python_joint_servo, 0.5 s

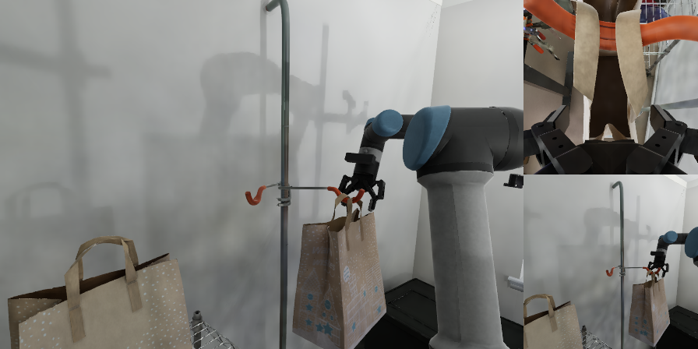R joints -228 -67 65 -67 -75 -145, 525 -289 323, -4 43 -90, 100 7 -1, 85. Camera 44 609 596, 71 -68 -17, -69 -72 1
arm.servo_j([-3.980, -1.173, 1.136, -1.174, -1.310, -2.523])
arm.gripper.move(0.085)

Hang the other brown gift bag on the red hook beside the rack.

arm.servo_j([-3.973, -1.193, 1.203, -1.228, -1.306, -2.517])
